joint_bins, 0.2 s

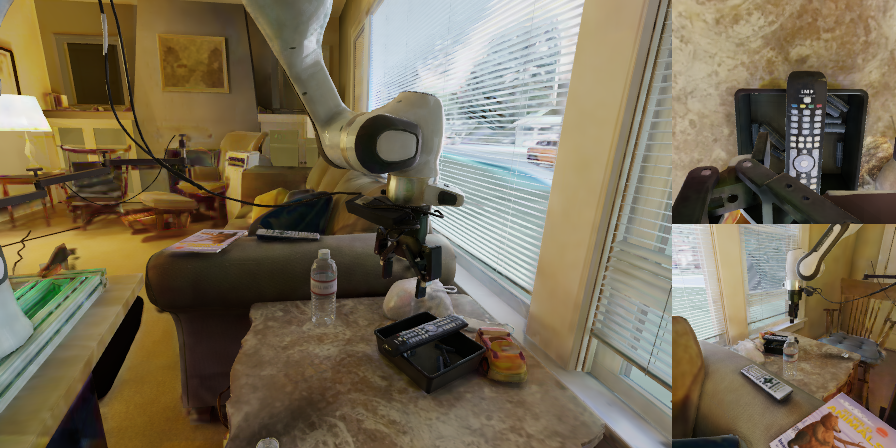R joints -3 40 9 -104 -11 143 -5, 641 59 188, 0 0 -100, -32 95 0, 88. Camera 366 -473 483, 24 93 -28, 97 -25 2

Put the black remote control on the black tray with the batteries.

128 128 128 128 128 128 128 255
